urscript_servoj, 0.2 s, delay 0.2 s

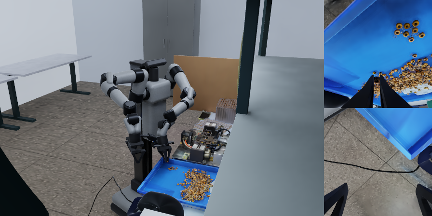R joints -78 86 -76 -90 12 18 -72, 392 -496 170, 0 0 -100, 90 -44 0, 89. L joints -62 -26 -73 -62 -54 -21 -75, 433 -312 89, 37 -9 -93, 24 97 0, 8. Torso joints 487. Base. Camera 1345 -1309 881, -65 68 -34, 73 69 0
servoj([-1.3615, 1.5081, -1.3329, -1.5660, 0.2012, 0.3121, -1.2625]) # right
rq_move(4) # right
servoj([-1.0877, -0.4625, -1.2779, -1.0774, -0.9496, -0.3719, -1.3053]) # left
rq_move(233) # left
set_torso([0.487])
set_base([0.000, 0.000, 0.0000])

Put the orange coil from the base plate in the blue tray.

rq_move(0) # right
servoj([-0.9902, -0.5120, -1.3627, -0.9550, -1.0407, -0.3675, -1.2087]) # left
rq_move(255) # left
